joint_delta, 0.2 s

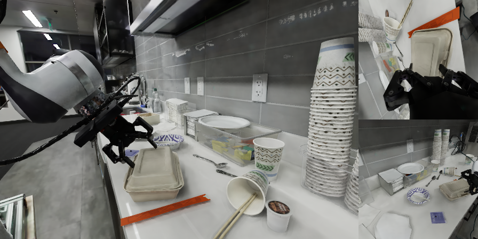R joints 7 -21 -20 -168 -108 159 33, 387 -67 86, 51 -35 -78, -64 45 -62, 88. Camera 142 -518 314, 63 74 -22, 76 -65 -3

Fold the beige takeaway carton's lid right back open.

R513545499522472501543500
